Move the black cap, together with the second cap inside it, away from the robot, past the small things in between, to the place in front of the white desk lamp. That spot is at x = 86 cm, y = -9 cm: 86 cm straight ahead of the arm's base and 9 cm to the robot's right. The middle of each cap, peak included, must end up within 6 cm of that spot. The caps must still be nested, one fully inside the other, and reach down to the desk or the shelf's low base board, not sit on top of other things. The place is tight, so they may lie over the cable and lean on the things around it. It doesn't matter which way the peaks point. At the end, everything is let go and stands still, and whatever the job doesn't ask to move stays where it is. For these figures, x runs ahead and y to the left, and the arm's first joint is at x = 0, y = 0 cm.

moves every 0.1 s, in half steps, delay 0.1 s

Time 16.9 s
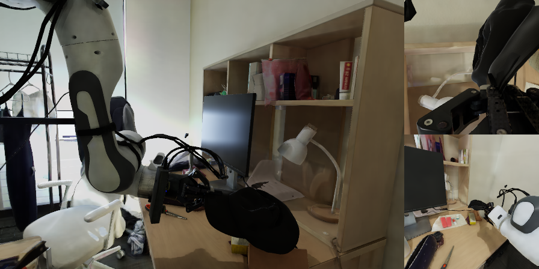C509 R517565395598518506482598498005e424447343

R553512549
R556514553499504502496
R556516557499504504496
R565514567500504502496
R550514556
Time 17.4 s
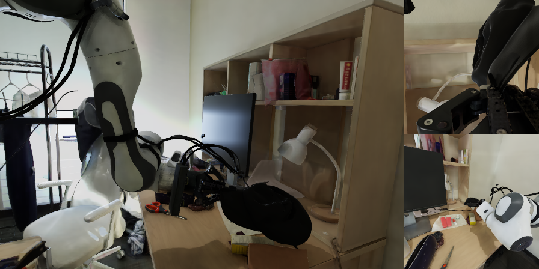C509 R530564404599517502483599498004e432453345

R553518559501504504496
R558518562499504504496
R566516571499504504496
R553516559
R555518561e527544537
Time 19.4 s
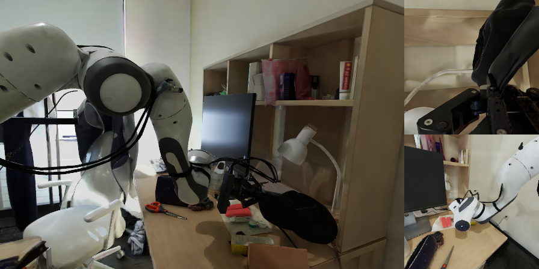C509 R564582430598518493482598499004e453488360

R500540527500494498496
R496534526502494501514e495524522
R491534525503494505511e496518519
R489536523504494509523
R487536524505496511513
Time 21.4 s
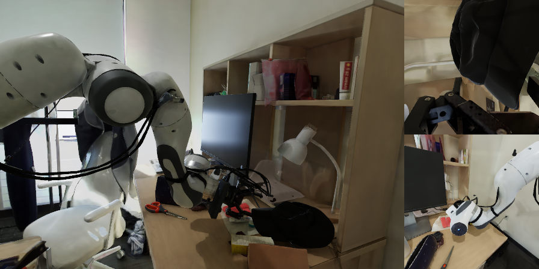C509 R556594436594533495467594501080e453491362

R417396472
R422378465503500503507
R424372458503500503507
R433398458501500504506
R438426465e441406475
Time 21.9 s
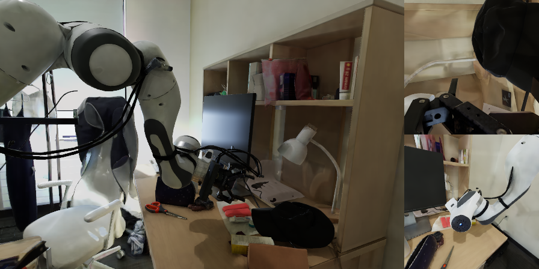C509 R547573434595532495468595502087e446474358

R448466473499498506500e456438486
R457492483499496506500
R467506489499496506500
R471512492499498506500
R474512496501498506500
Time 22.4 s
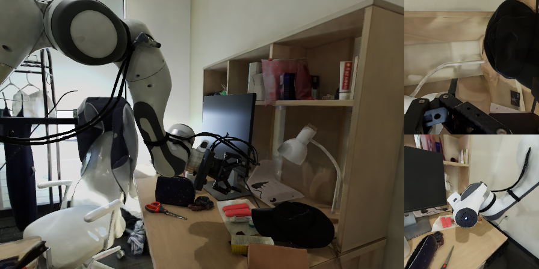C509 R544568430595532494468595501088e442466356

R475510498501498506500
R478504501
R484498502
R492496500
R496498499
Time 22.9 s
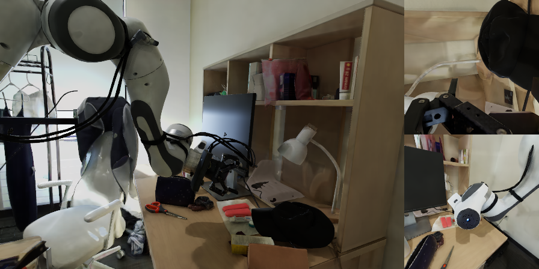C509 R541569431594534495466594501088e441465356

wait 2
R502504501
R503502503
R503502503
R503502503
R503502503
R503502503
R503502503
R503502503
R503502503
R503502503
R503502503
R503502503
R503504503
R500504502
R500504502
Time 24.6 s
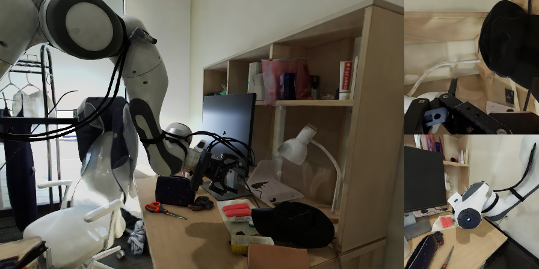C509 R541568430594534495466594502088e440464356

hold
hold
hold
hold
hold
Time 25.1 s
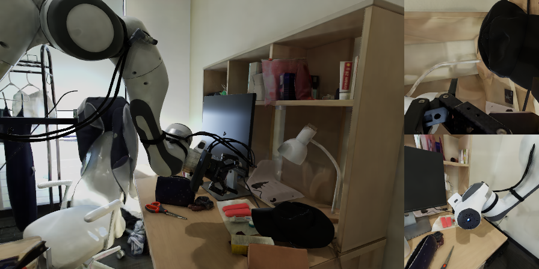C509 R541569430594534495466594502088e440465356

done
